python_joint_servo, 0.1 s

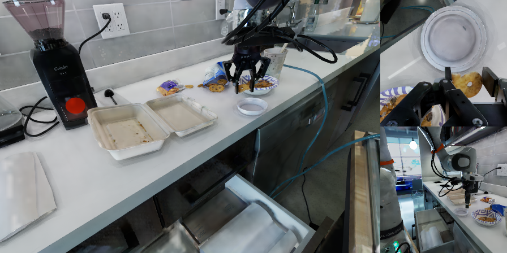R joints -14 -4 4 -146 1 141 38, 443 -76 56, -2 1 -100, 76 65 -1, 41. Camera 239 466 301, 52 -65 -56, -81 -58 -8
arm.servo_j([-0.241, -0.065, 0.063, -2.540, 0.019, 2.467, 0.664])
arm.gripper.move(0.041)

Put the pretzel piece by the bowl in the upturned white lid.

arm.servo_j([-0.232, -0.133, 0.081, -2.656, 0.013, 2.540, 0.765])
arm.gripper.move(0.001)
